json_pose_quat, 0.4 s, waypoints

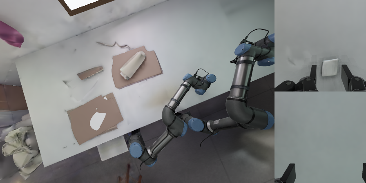R 440 -799 316, 0 0 -100, 57 -82 0, 88. L 348 -533 26, 0 1 -100, 65 -76 0, 36. Camera 409 122 1238, 8 -3 -100, -37 -93 0
{"right": {"position": [0.440, -0.799, 0.316], "rotation": [0.000, 0.954, 0.301, -0.001], "gripper": 0.088}, "left": {"position": [0.348, -0.533, 0.026], "rotation": [0.002, -0.938, -0.346, -0.003], "gripper": 0.036}}

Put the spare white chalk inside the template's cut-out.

{"right": {"position": [0.440, -0.799, 0.317]}, "left": {"position": [0.350, -0.534, 0.014], "rotation": [0.002, -0.939, -0.345, -0.003]}}
